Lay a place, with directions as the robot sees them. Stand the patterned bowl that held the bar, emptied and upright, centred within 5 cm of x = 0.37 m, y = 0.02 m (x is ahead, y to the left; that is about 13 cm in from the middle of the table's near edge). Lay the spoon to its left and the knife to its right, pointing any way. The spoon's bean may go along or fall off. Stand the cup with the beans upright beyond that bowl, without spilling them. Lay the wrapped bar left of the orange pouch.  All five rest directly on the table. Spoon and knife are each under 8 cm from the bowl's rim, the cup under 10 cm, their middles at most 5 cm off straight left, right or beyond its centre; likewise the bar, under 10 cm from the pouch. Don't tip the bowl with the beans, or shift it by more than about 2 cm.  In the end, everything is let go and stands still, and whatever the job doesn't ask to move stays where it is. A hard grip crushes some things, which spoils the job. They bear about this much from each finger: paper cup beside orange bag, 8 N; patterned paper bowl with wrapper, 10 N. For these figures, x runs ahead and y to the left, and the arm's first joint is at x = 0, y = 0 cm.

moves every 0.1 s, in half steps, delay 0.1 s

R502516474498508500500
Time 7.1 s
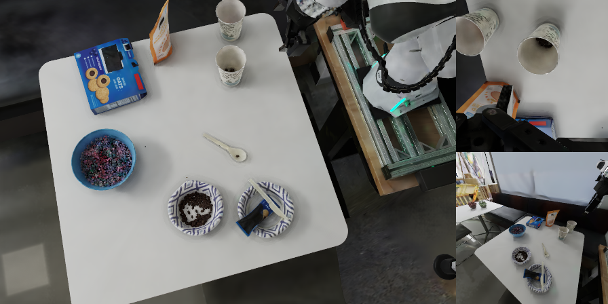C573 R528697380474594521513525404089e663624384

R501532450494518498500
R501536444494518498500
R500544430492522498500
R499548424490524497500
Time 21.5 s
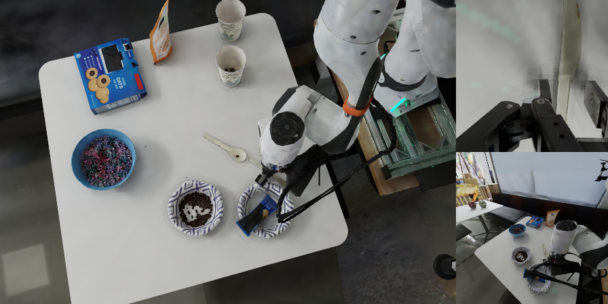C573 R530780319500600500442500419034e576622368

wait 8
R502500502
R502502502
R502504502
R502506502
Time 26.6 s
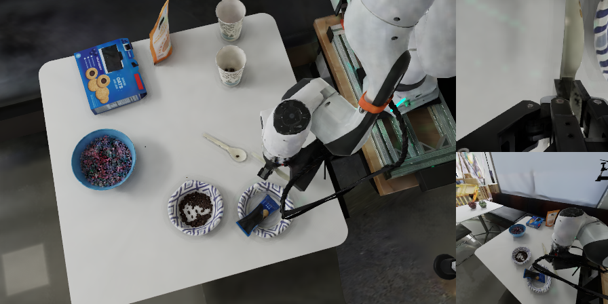C573 R530766320500600500442500419011e589615370

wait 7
R497502524502488500490
R495502550504478500490
R495502578508468498490
R494500600510462499490
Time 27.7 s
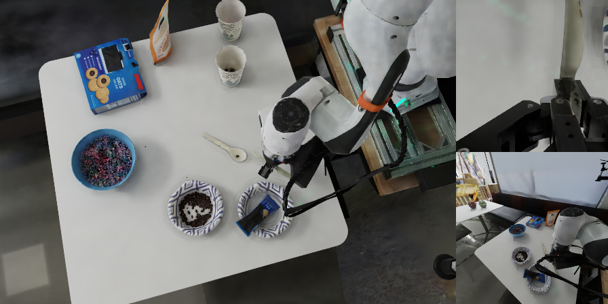C573 R530767324501600501449501414011e590615371

R494496594508466500490
R494492596510464503490
R494490598510462503490
R496490590510464503490
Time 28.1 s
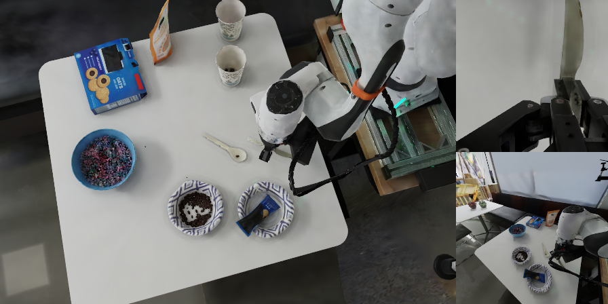C573 R529768335502600504463504407011e591614373

R494490596510462503490
R494492600510460503490
R494492594510462503490
R492492598512460505490
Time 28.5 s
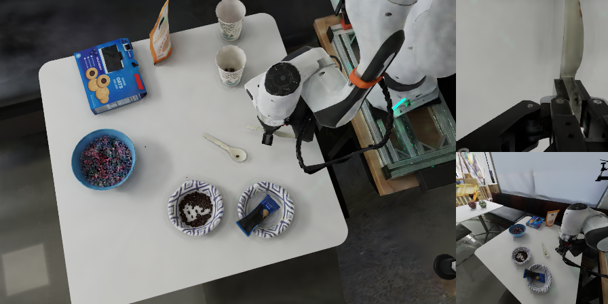C573 R529768350502600507482508402011e595613375

R492492600512458505490
R492494590510462505490
R492494594510460505490
R490496596510458505490
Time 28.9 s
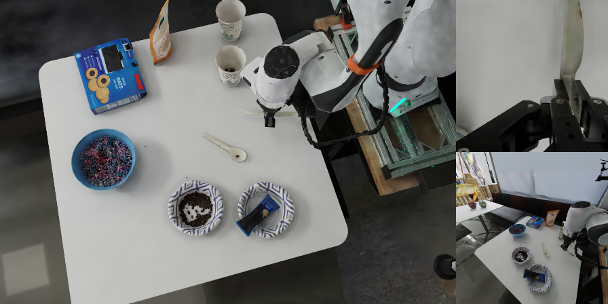C573 R528768363501599512501512401011e596612377

R491498588508460506490
R491512574506466506490
R492524558506472506490
R495532544504476504490
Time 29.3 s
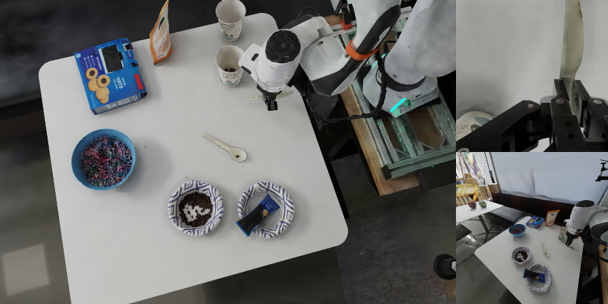C573 R528768375498599517518517403011e596612380

R494538530500482502490
R495536518498490502490
R492534507498494504490
R486532499
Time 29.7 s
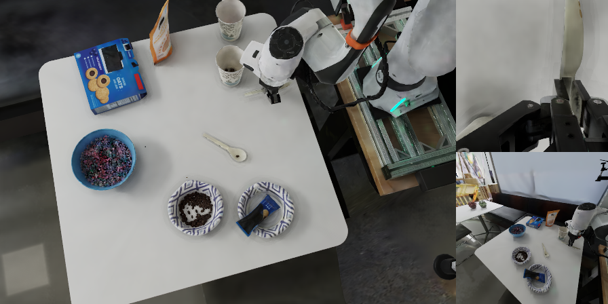C573 R529772380497598518526518405011e593613383

R484530495
R487530491
R487530491496502504490
R487528489496502504490
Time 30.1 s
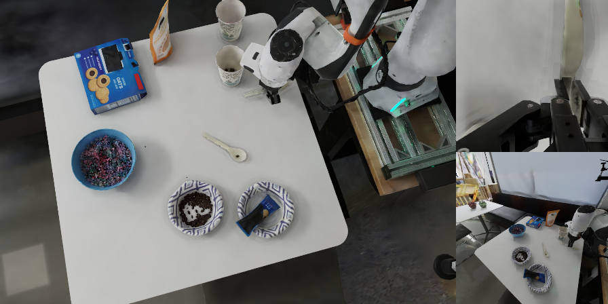C573 R528775381497598519527519405011e588615385

R487522489
R487516487
R489512487
R489508487
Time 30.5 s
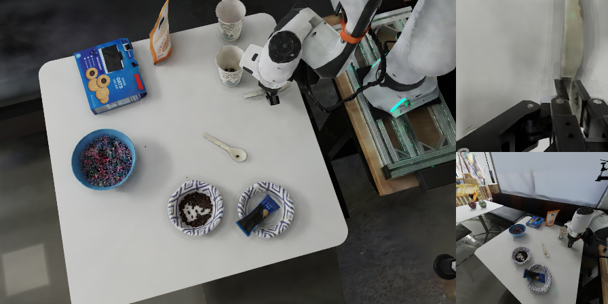C573 R528777381497598518526518405011e586616386

R489508489498500504520
R489506489498500504520
R493506492498500504519
R494506494498502502510
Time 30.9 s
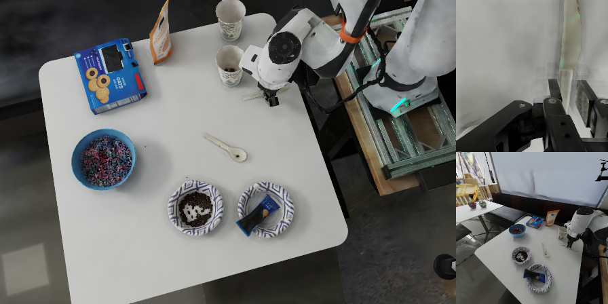C573 R527778380496598518526518405029e585616386

R498504498
hold
hold
hold
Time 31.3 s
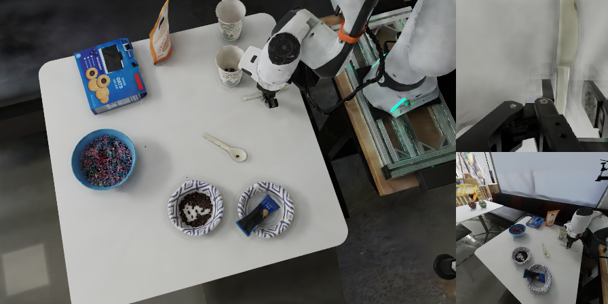C573 R527778380496598517525517405031e584617387

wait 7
R500468496500498500500
R501436490498496500500
R503414454496488498500
R511400427498478498500
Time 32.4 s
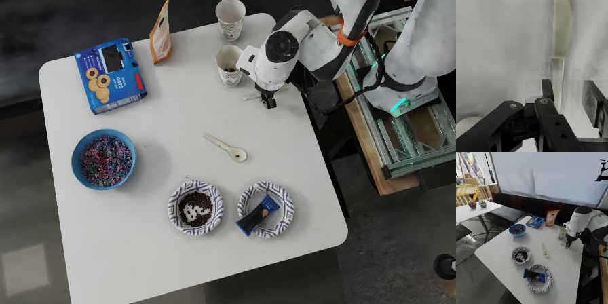C573 R524774376496599513525514404031e588615384

R521420415500476496529
R527444412502476496529
R527466416500478496526
R524484443500484494516
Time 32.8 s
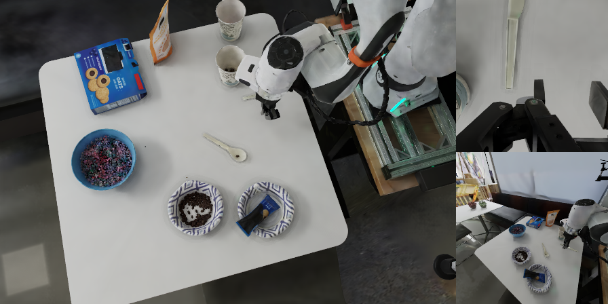C573 R525764361494599512535513407052e599612376

R520492443498486492507
R514496437498486492500
R511496419496484492500
R508498430496486492500
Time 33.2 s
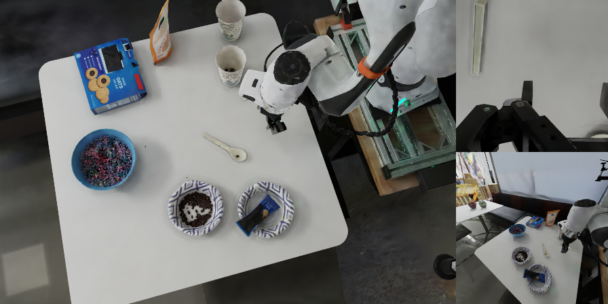C573 R526763353494599511541512409059e600612374

R509502424496488492500
R507504418497488490500
R508506406495488490500
R507508422495492490500
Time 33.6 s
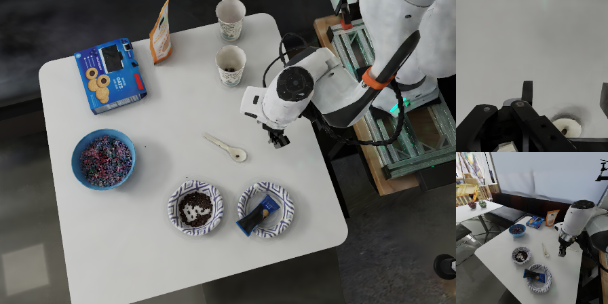C573 R526762340493599509549511413059e599612373

R507508418495492490500
R509508414497492490500
R508508402497490490500
R509506422497492490500
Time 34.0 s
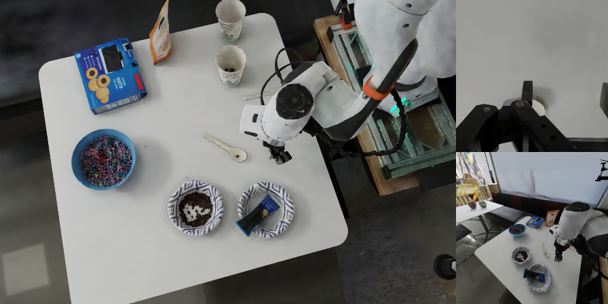C573 R526763330494600506553508415059e596613372

R507506420496490492500
R505508420498490492500
R504508408498488492500
R505508424498490492500
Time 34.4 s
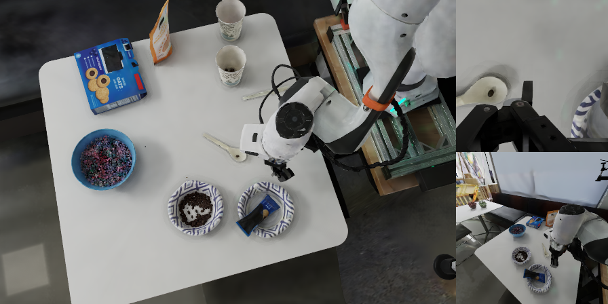C573 R527763317495600503558505419059e591615370

R505508422498490492500
R503508426498490492500
R503508426498490492500
R504506430498492492500
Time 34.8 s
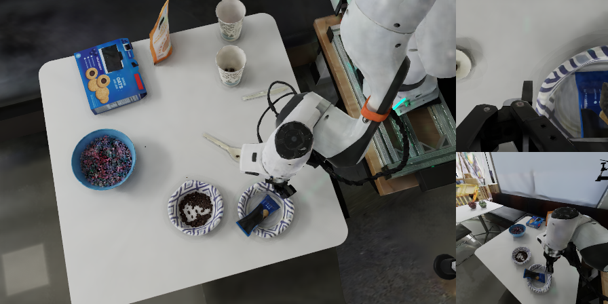C573 R527763306496600501563503422059e586617368

R503506446500494492500
R503506456500494494500
R502506462502496494500
R504506468502496494500
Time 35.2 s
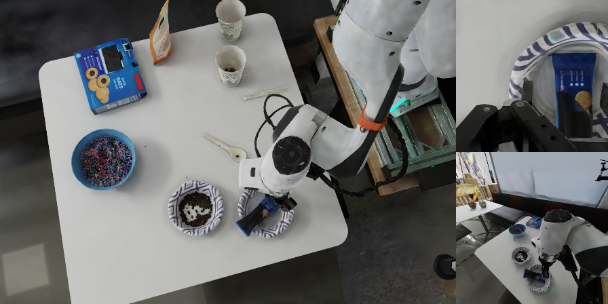C573 R527763299498600500565501424059e582619367

R506506470502496494500
R506504474502496494500
R505504476
R505504476
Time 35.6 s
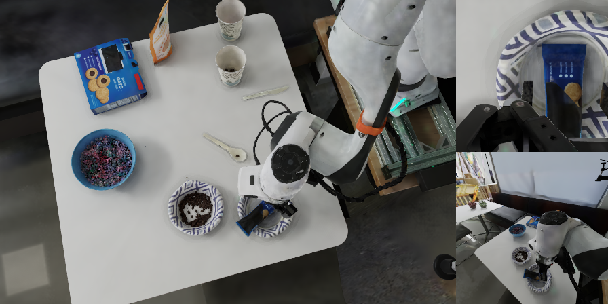C573 R527763296498600499567501425059e580620366

R505504478
R505504484
R505504490
R504504496
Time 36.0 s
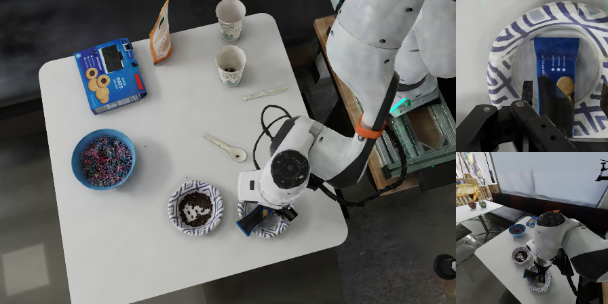C573 R527763293499600499567500426059e579621365

R504502498
R504502496
R504500496
hold
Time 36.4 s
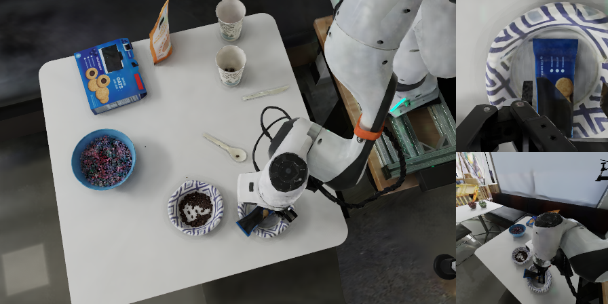C573 R527764293500600501567500426059e578621365

hold
hold
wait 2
R494530502498498500500
R490558499
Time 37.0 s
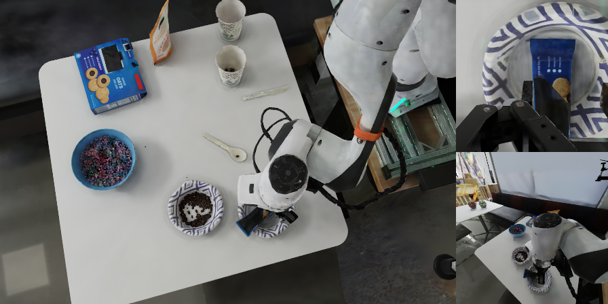C573 R528764293500600501567501426059e576622365

R488584499
R490600493
R498584500
R506560506
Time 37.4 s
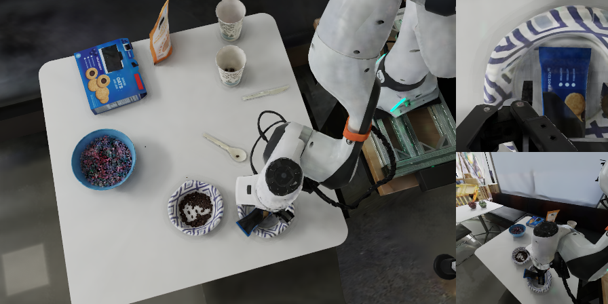C573 R527775294501600502568501426059e571626364

R516530533
R523510557
R524500560
R529494578498498506500
